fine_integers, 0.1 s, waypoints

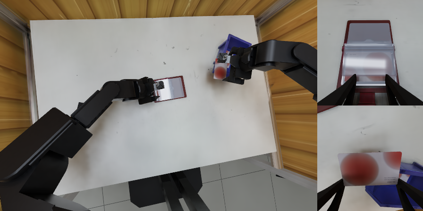R 456 -228 118, 9 5 -100, 96 -26 7, 84. L 412 63 20, 3 -72 -69, -100 -5 0, 48. Camera 320 148 612, 4 -15 -99, -12 -98 14
45646,-22827,11796,24742,19048,1525,8413,41247,6264,2007,17981,-17079,7618,4755

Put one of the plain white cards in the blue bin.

49898,-29321,12716,25541,17250,1915,7418,41442,6357,1989,18040,-17043,7652,4678
